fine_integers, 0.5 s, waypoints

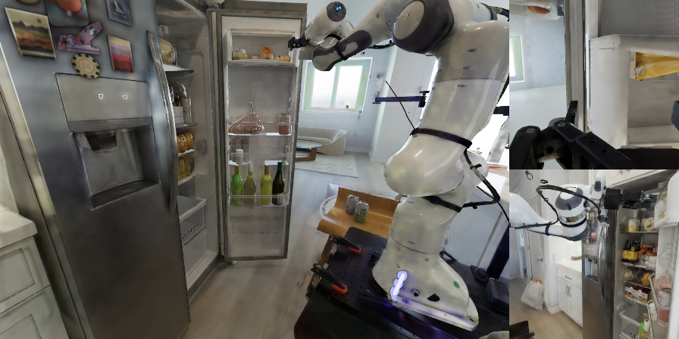R 591 -451 1522, 70 -70 -13, 71 70 0, 88. Camera 80 633 1254, 55 -78 -30, -81 -58 2
59078,-45140,152226,6704,16050,-5822,8810

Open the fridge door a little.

62743,-49875,152590,6941,16084,-5940,8811
